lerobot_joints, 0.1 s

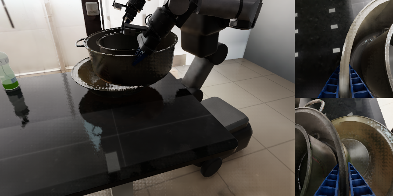R joints -94 -86 73 -137 -65 69 14, 417 -170 305, 62 11 -77, -23 -92 -32, 16. L joints -72 78 -52 -88 -84 -61 -104, 534 252 298, 49 -31 -81, -29 -94 18, 17. Camera 857 947 613, -41 -73 -54, -88 48 1
{"right_j1.pos": -93.9, "right_j2.pos": -85.9, "right_j3.pos": 72.6, "right_j4.pos": -136.9, "right_j5.pos": -64.8, "right_j6.pos": 68.9, "right_j7.pos": 14.5, "right_grip.pos": 16, "left_j1.pos": -72.5, "left_j2.pos": 77.8, "left_j3.pos": -51.7, "left_j4.pos": -87.9, "left_j5.pos": -83.6, "left_j6.pos": -60.8, "left_j7.pos": -104.4, "left_grip.pos": 17}

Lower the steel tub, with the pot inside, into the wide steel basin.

{"right_j1.pos": -87.9, "right_j2.pos": -93.8, "right_j3.pos": 69.4, "right_j4.pos": -138.1, "right_j5.pos": -65.4, "right_j6.pos": 66.6, "right_j7.pos": 11.8, "right_grip.pos": 0, "left_j1.pos": -77.0, "left_j2.pos": 68.0, "left_j3.pos": -51.5, "left_j4.pos": -82.5, "left_j5.pos": -88.1, "left_j6.pos": -63.3, "left_j7.pos": -104.5, "left_grip.pos": 0}
